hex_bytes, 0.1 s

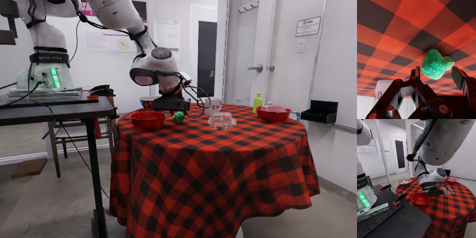R 1 203 922, 17 76 63, -96 -1 27, 58. Camera 248, 0 24 97, 100 0 0

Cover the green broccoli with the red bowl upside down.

7F780678B800800800189
